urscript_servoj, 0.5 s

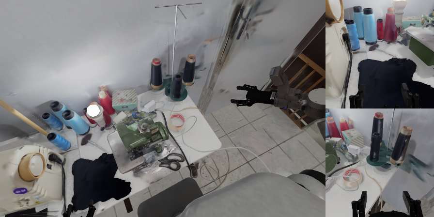R joints -56 50 69 -119 47 29 52, 354 -403 263, 76 46 -46, 55 -83 7, 70. L joints 66 10 -33 -127 -27 -8 -33, 265 341 107, 93 -25 -26, -26 -97 0, 70. Camera 123 65 815, 47 -23 -85, -44 -90 0
servoj([-0.9705, 0.8660, 1.2063, -2.0856, 0.8206, 0.5057, 0.8994]) # right
rq_move(0) # right
servoj([1.1600, 0.1664, -0.5818, -2.2249, -0.4649, -0.1339, -0.5752]) # left
rq_move(0) # left

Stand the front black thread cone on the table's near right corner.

servoj([-1.0077, 1.3615, 0.9225, -1.9153, 1.1601, 0.2078, 0.5521]) # right
